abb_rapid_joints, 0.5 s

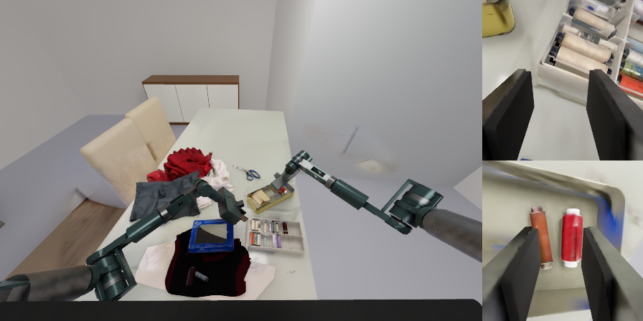R joints -37 78 34 -60 27 72 3, 704 -226 80, 45 -8 -89, 53 -78 34, 23. L joints -114 -95 139 -80 -41 70 26, 515 -17 79, -1 -62 -78, -96 -22 19, 30. Torso joints 196. Base. Camera 104 0 780, 76 -1 -66, 0 -100 0
T_ROB_R: MoveAbsJ [-37.4,77.6,33.5,-60.4,26.8,71.5,2.7], vmax, fine, tool0;
T_ROB_R: g_MoveTo 23.3;
T_ROB_L: MoveAbsJ [-113.7,-94.8,139.5,-79.6,-40.8,69.8,25.7], vmax, fine, tool0;
T_ROB_L: g_MoveTo 29.7;
Set_torso [196.0];
Set_base [0.0,0.0,0.0];

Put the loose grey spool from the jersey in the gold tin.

T_ROB_R: g_MoveTo 22.6;
T_ROB_L: MoveAbsJ [-119.1,-100.5,134.5,-69.5,-28.5,80.0,0.1], vmax, fine, tool0;
T_ROB_L: g_MoveTo 30.0;
